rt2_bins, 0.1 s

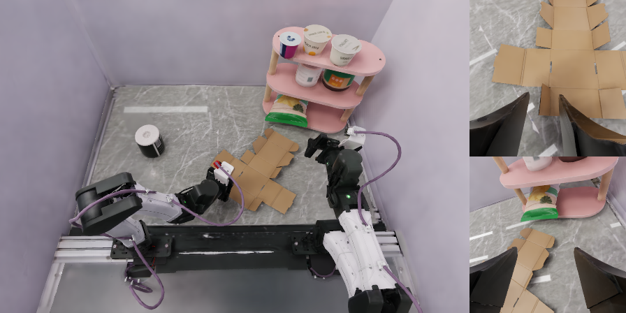R 282 -306 238, 98 -9 -16, -13 -96 -24, 87. L 220 17 83, 77 -53 -35, -57 -82 -1, 45. Camera -187 17 949, 51 -3 -86, -2 -100 3

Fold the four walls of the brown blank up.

0 128 128 128 128 128 128 0 128 128 119 128 128 128 136
